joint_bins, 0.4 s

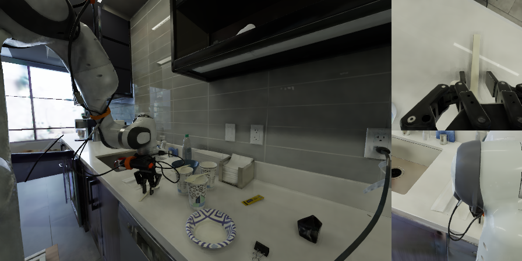R joints 7 0 14 -148 0 149 -4, 412 162 14, 0 1 -100, -44 90 1, 36. Camera 101 -433 364, 73 67 -10, 68 -73 0

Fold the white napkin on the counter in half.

128 123 128 131 129 119 125 105
